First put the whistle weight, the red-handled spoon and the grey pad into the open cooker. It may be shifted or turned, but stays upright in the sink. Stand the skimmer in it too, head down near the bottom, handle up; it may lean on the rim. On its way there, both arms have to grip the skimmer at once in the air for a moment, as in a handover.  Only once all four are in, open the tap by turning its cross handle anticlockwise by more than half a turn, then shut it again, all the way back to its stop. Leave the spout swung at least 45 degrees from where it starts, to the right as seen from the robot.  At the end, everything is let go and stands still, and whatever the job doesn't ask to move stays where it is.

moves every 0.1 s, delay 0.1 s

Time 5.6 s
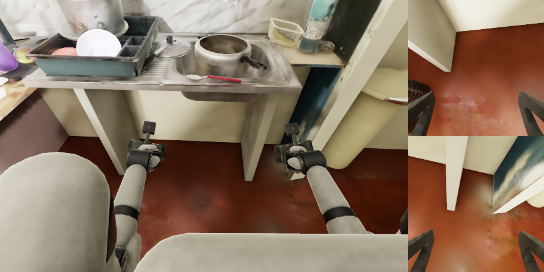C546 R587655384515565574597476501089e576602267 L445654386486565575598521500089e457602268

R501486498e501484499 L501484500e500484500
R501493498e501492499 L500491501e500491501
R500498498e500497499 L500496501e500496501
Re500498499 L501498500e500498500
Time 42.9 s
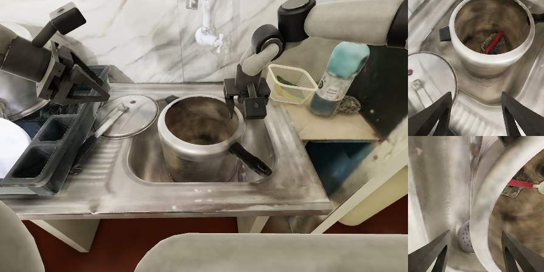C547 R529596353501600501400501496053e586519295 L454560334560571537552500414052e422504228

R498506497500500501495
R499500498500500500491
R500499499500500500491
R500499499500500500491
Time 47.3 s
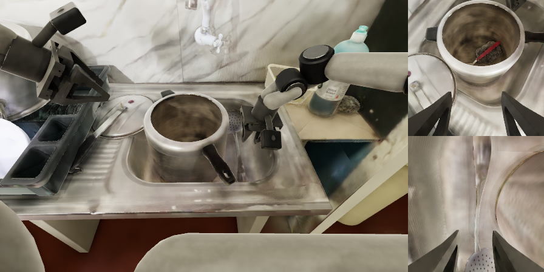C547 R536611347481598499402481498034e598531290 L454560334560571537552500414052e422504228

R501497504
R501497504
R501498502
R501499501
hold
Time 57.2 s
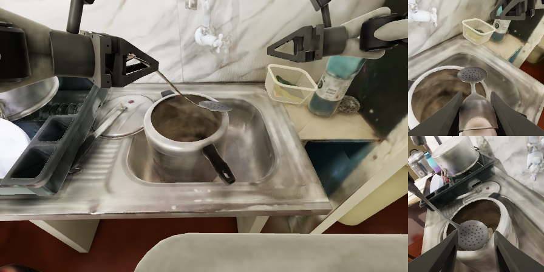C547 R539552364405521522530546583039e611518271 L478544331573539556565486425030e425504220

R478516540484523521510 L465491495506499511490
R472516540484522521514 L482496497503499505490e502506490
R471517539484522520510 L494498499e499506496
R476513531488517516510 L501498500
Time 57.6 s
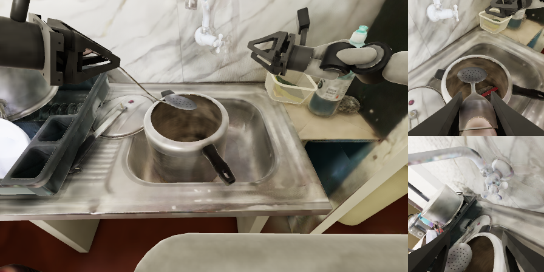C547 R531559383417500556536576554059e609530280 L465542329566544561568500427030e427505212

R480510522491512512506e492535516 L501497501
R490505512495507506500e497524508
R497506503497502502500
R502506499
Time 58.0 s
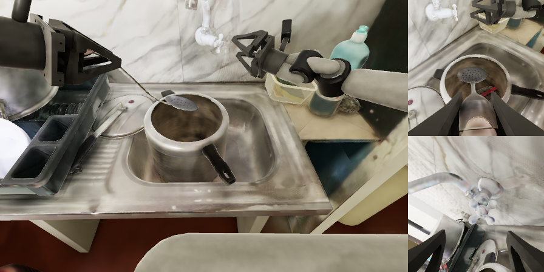C547 R524560388423494564532583546064e607539285 L466541329566544560567500426030e427506212

R502502500
R502502501
R502502501
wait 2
L505510505498501502490
L511520511497501503490
L518536517495501505490
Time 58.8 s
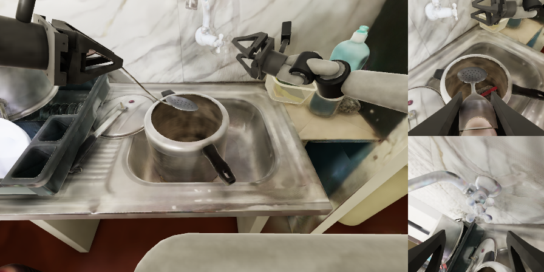C547 R525561388424495564532583545064e607539285 L467543331566545560567501426030e426506215

L521547520494500505490
L522555518495501504490
L520557515496501503490
L516557512496501502490
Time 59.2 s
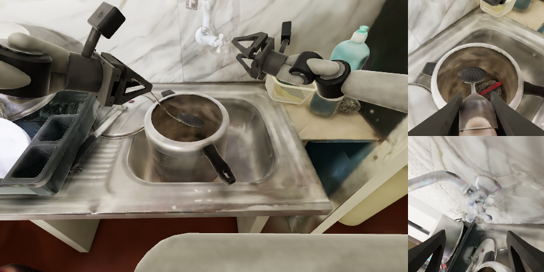C547 R525561388424495564532583545064e607539285 L476564339563554557567501426030e422506232

L516554511497501502490
L512543507
L509534504
L506526503
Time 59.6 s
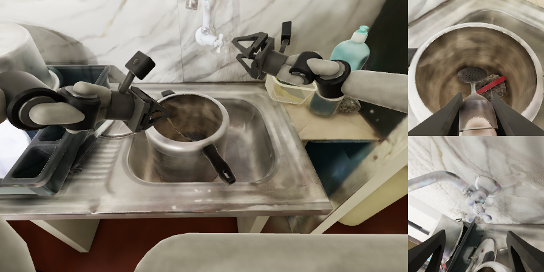C547 R525561388424495564532583545064e607539285 L481582343562556554566500425030e420510246

L504523503
L504514500500500500522
L502505499500500500522
L500500500500500500520
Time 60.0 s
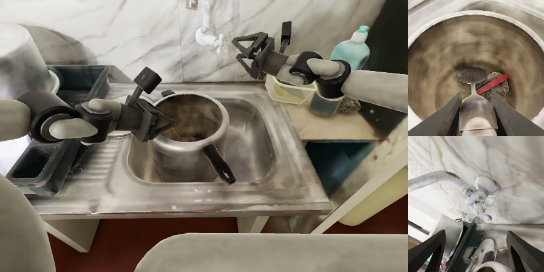C547 R525561388424495564532583545064e607539285 L481588344562556555566500425039e419513251

hold
hold
hold
hold
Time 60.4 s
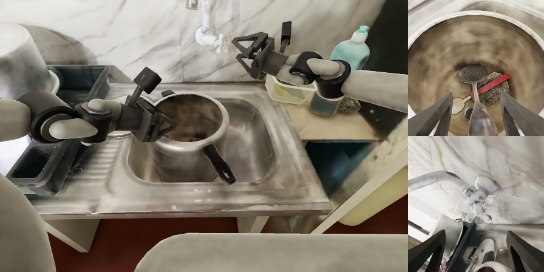C547 R525561388424495564532583545064e606539285 L481588344562556555566500425051e419513250

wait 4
R492499508 L494490494
R484500516499500501500 L488482489
R474498518499499502500 L483475486
R468496516499498502500e479524519 L482474484
R471496514e481525516 L480465482
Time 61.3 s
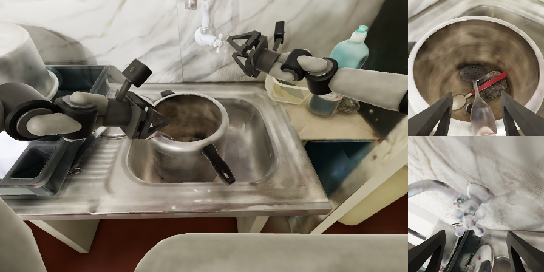C547 R519560396425495566532585543064e601543290 L476580339562556555566501425051e420509240

R477501512 L479458480
R486506505499499500493 L481462485
R494501501501499500493 L486468489
R496497498501499500486 L494483494
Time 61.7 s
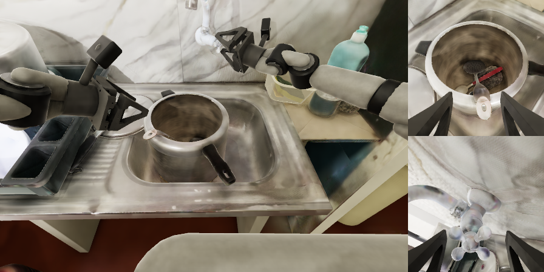C547 R514561400425495566531585542059e596548295 L469568333561557555567500425051e422506227

R497497498501499500486e500506500 L501492497
R498497499501499500486e500506500 L502497499
R498501499500500500486 L502498499
R498501499500500500486 L502499499
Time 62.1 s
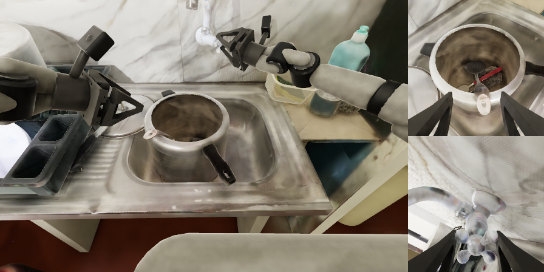C547 R514560400424494565531585543041e596549294 L468565332562556555566501425051e423506224

R498502499500499500493 L502499499
R498502498499499499493 L502498499
R498501499500500500493 L501498499
hold
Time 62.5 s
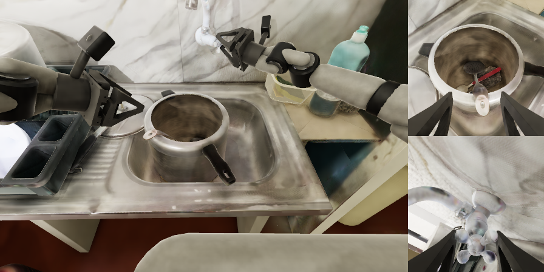C547 R514560400424494565531585543041e596550295 L469565332562556555566500425051e423506224

hold
hold
hold
R500501499509500492490
R500501499519501484490
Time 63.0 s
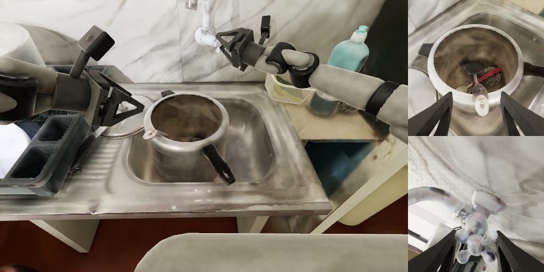C547 R514560400425494565532583546041e596550295 L468565332562556555566500425051e423506224

R500501499529502475490
R501501500536502469490
R501502500538502466490
R502503501538503466490
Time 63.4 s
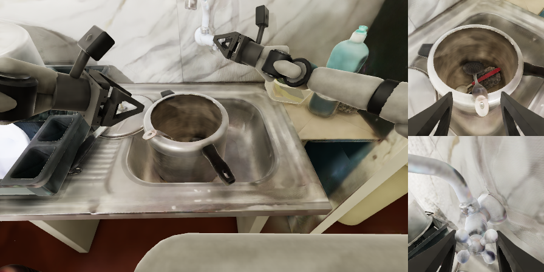C547 R513559399424492564558537573041e595547295 L468565332562556555566500425051e423506224

R503503502538504467490e495496503
R503503503538504467490e494497504
R504503503538504467490
R504503504538504467490
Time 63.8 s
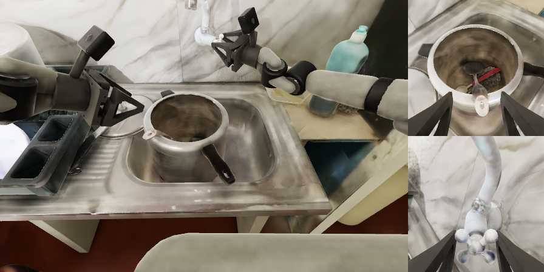C547 R512559398423492563561463570041e593544296 L468565332562556555566500425051e423506224

R505503505538504467490
R506502506538505467490
R506501507538506466490e497495502
R506501507538506466490e501499500
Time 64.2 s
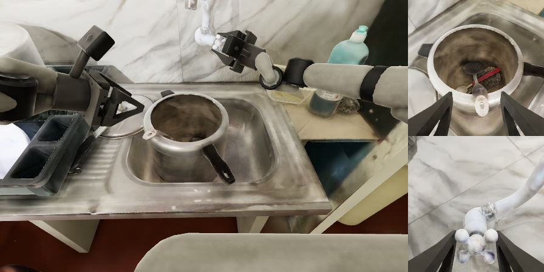C547 R511560397422493562526406521041e589540298 L468565332562556555566500425051e423506224

R507501507538506467490
R508498508539506467490
R507499507538505467490
R508498506538505469490
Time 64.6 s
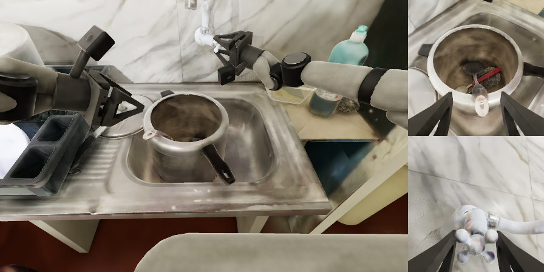C547 R511561397422495562483406471041e590543298 L468565332562556555566500425051e423506224

R507497506530505476490
R505496505522504482490
R505493505512503491490
R505493505503502497490e502501499
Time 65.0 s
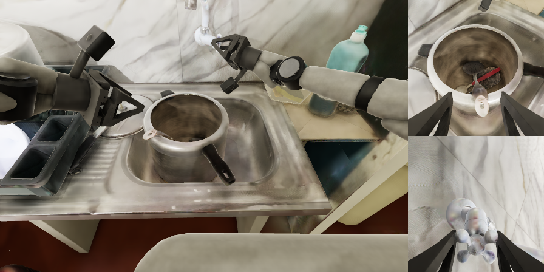C547 R511562398422495563456433440041e591546298 L468565332562556555566500425051e423506224

R504494505
R505494505
R504493504
R504493504
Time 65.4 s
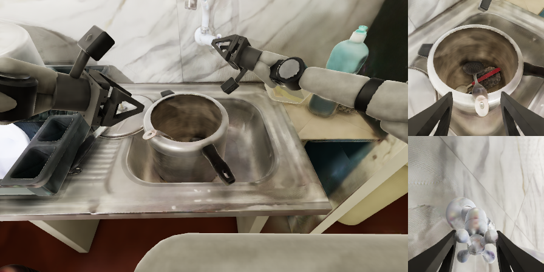C547 R511562398422495563455435439041e591547297 L468565332562556555566500425051e423506224

R504494504
R503496504
R503497503
R503497503
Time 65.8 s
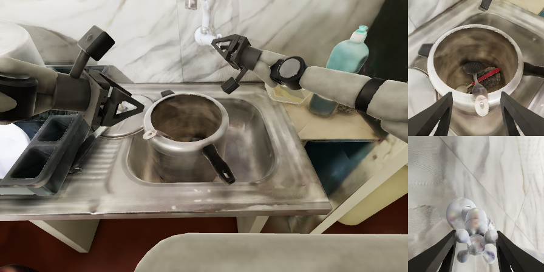C547 R512562398422495563455434439041e591548297 L468565332562556555566500425051e423506224

R503497503
R503497503
R503497503
R503497503
R503497503
R503497503
R503497503
R503497503
R503497503492501507490
R503497503483500514490
R503497503473500523490
R503497504466500528490e504529495
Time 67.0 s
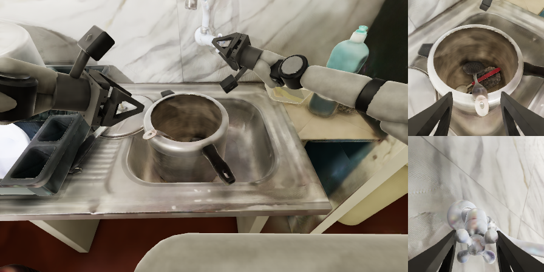C547 R511562397422496562470415457041e592551297 L468565332562556555566500425051e423506224

R503497504464500530490e503534494
R506500505463500531490
R505500505463500532490
R506499506463501531490
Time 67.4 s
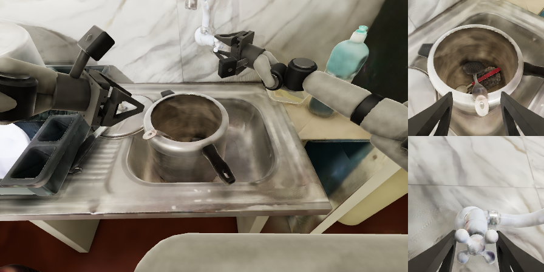C547 R511561397421495562513401509041e593560295 L468565332562556555566500425051e423506224

R506500506463501531490
R506501506463501531490
R506503505462501530490
R505504505461500530490
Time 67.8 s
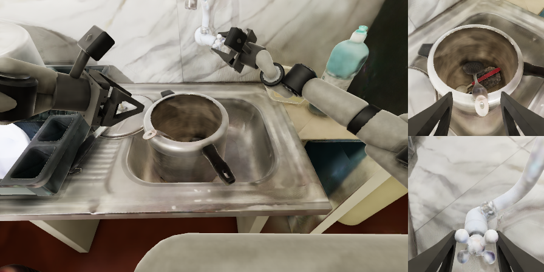C547 R512559398422494562550435557041e593566293 L468565332562556555566500425051e423506224

R504504504462500530490e496519494
R504504504462500530490e494520495
R504505503462500531490
R502504502462499531490
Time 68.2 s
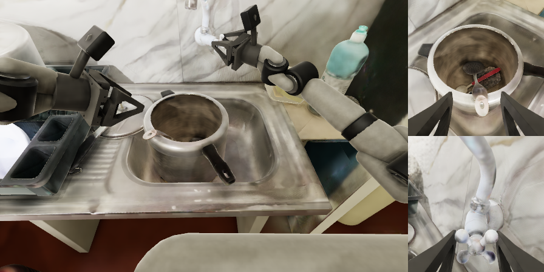C547 R512559398423494563563491577041e592572291 L468565332562556555566500425051e423506224

R501504501462499530490
R500504501462499530490
R498504500463499530490
R497504500464498529490
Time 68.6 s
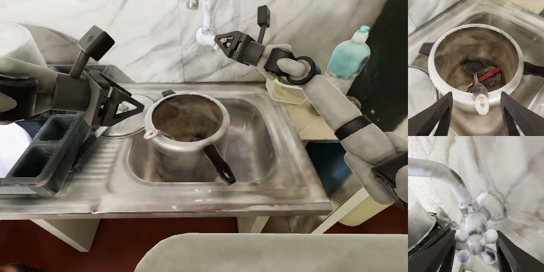C547 R514559400424494565546565560041e587577292 L468565332562556555566500425051e423506224

R497504499471498523490
R497504498478498517490
R497503498488499509490
R497503499495499502490
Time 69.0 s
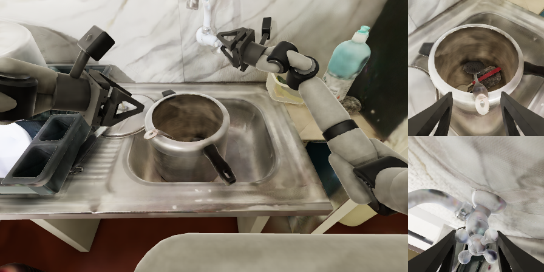C547 R514560400425494565525589537041e582580292 L468565332562556555566500425051e423506224

R497504499
R497504499
R497504499
R498503499
R499503499
